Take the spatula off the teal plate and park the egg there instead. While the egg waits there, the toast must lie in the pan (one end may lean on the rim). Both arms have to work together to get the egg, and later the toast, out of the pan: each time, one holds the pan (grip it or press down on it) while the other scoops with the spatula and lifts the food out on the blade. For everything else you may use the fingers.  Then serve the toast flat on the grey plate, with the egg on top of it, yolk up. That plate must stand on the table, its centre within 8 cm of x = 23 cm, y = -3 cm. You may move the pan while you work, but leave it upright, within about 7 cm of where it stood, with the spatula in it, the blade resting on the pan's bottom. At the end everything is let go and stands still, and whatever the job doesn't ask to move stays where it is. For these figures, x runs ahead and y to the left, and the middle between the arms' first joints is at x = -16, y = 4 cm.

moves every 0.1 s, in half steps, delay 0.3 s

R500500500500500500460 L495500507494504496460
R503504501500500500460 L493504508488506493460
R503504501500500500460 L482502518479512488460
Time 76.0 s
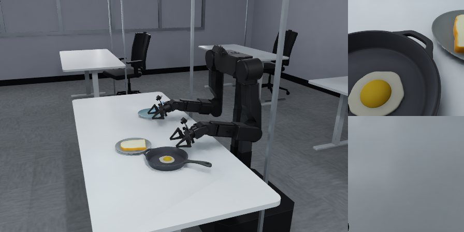C520 R459681745412535468465499594099e568680797 L498680639412535468466501594099e615680669

R501504502499500498474 L476500518473516484462
R500504500499500498491 L470502521472518483479
L472508520472516483493
L475514521472516483500
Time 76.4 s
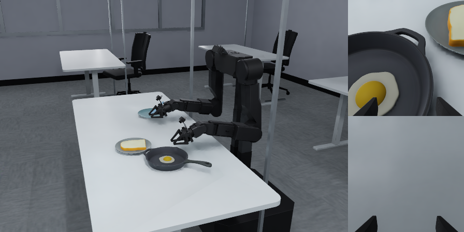C520 R459681745412535468465499594042e568680797 L495680643412537470474516595036e613679666

L475520521472518478500
L476524518471516476500
L471522514470516479500
L473526517473516480500
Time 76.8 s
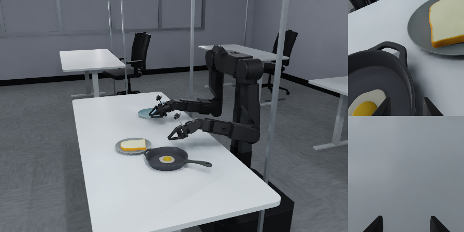C520 R459681745412535468465499594040e568680797 L491679649413541474490537592027e608678660

L474528515472514478500
L475528517471514476500
L472524516470516479500
L473522513470516479500
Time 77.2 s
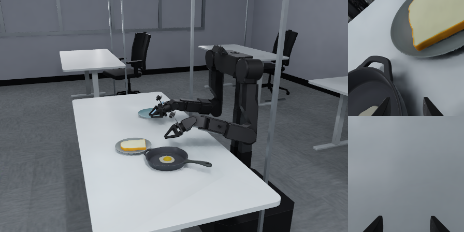C520 R459681745412535468465499594040e568680797 L485679655415546475505555583027e601676654

L476524509469514477500
L475524512470514479500
L473522513470514479500
R503498512504498498500 L475524512470514479500
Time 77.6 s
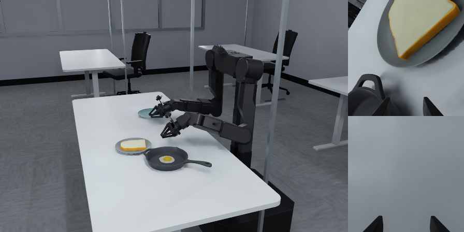C520 R459681745412535468465499594040e568680797 L481680661418551476523569569027e592674649

R505496524507498497500 L472522511470514479500
R505488553515498495500 L475524508472514478500
R509484575521496492500 L475522508473512482500
R508482567518496496500 L481518502480506485500
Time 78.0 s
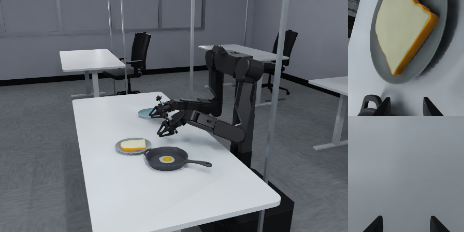C520 R459681745413537467464498593040e568679799 L476681667421556475539577550027e583671646

R508480567518496496500 L484520503484506485500
R511482565518494491500 L483520506485506487500
R511480574521496492500 L479516508483506488500
R505482553514498498500 L485516505489504492500
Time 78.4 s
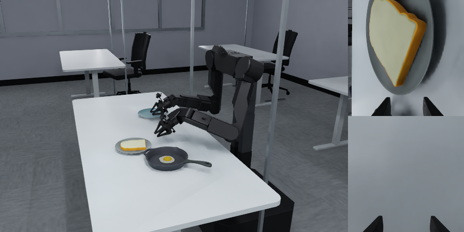C520 R461680757417547469460489591040e567676810 L473682669424559473550580534028e575667644

R507486537511496499500 L490516498495500494500
R507492534509496496500 L495518494495498494500
R506490541512498497500 L494516496495498494500
R503488534510498497500 L492512497496498495500
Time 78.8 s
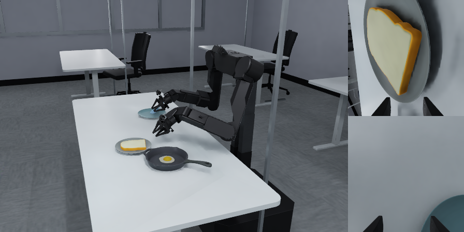C520 R463678767420554472457482588040e566671819 L471682671425560472554580527028e571665644

R505490524505498497500 L492512497
R504492522506500499500 L495514494
R505494520506500499500 L495516494497498495500
R504494518506498499500 L496514495497500495500
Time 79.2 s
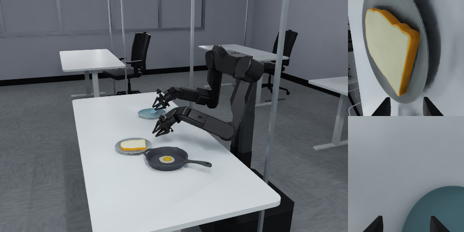C520 R463677774423558474455478587040e566669824 L470683671425560471555580525028e571665644

R503494521505498497500 L494514496
R503494521 L496510495
R503494512 L497506499
R503496505 L497504499
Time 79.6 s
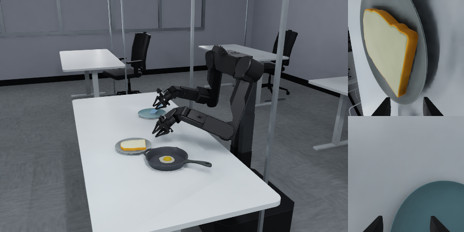C520 R464676777424560476454476586040e566667827 L470684671426561471556579524028e570665644

R501496502 L497504499
R501496502
R501496502
R501496502
